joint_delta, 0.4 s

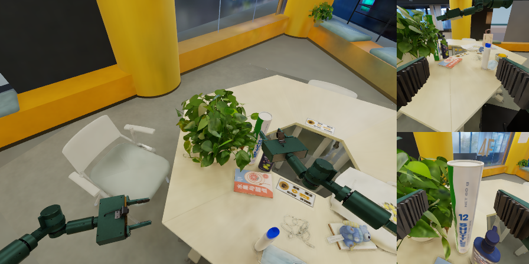R joints -83 59 66 -92 -42 29 76, 662 -332 362, 97 15 -20, 16 -99 1, 80. L joints 87 77 -80 -62 -116 59 118, 334 199 273, 26 -96 -10, -97 -26 0, 80. Torso joints 177. Base. Camera 61 0 1003, 69 0 -73, 0 -100 0

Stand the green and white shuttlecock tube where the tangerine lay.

R549546530628441416531499 L500500500500500500500499 B500500500
